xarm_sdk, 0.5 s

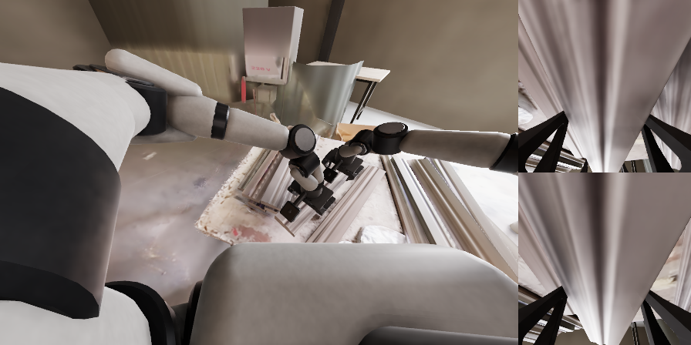R 468 -252 95, 18 -21 -96, 74 67 -1, 78. L 332 -104 97, 17 -21 -96, 74 67 -1, 78. Base. Camera 64 61 510, 70 0 -72, 1 -100 0
right.set_servo_cartesian([468.1, -251.8, 95.1, -179.4, 15.8, 132.4])
right.set_gripper_position(740)
left.set_servo_cartesian([332.5, -103.5, 97.3, -179.3, 15.8, 132.4])
left.set_gripper_position(741)
base.move(0.0, 0.0, 0.0)

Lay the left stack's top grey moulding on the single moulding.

right.set_servo_cartesian([448.5, -269.9, 89.3, -179.6, 15.8, 132.6])
right.set_gripper_position(567)
left.set_servo_cartesian([312.4, -122.1, 91.2, -179.4, 15.9, 132.6])
left.set_gripper_position(571)
